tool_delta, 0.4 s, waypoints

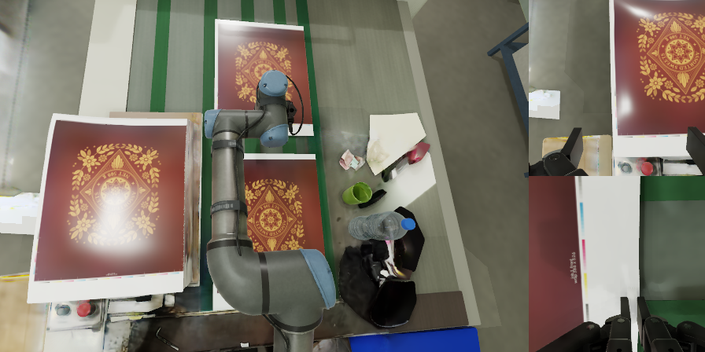R 109 903 416, 0 100 0, 4 0 -100, 8. L -463 482 -99, -4 86 51, 100 2 4, 88. Camera 923, 14 96 26, 99 -14 0

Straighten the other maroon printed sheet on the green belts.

R500500500500500500532
